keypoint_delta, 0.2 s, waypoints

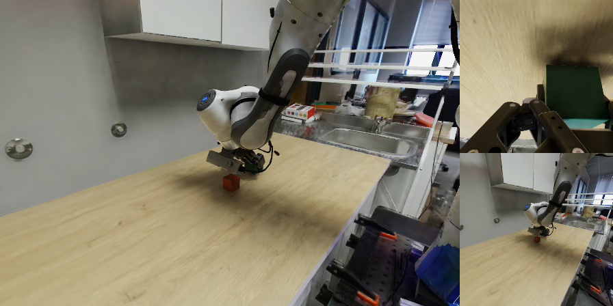R 96 347 769, 46 75 48, -72 0 69, 51. Camera 374, 1 36 93, 100 -2 0

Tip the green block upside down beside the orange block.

R505470502457514515514514459
